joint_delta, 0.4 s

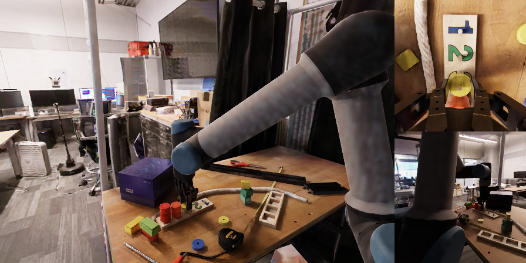R joints -338 -106 -109 -54 90 121, 547 80 47, 0 0 -100, -99 16 0, 33. Camera 48 473 471, 71 -66 -24, -68 -73 -3

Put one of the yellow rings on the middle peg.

R499490490520500499514
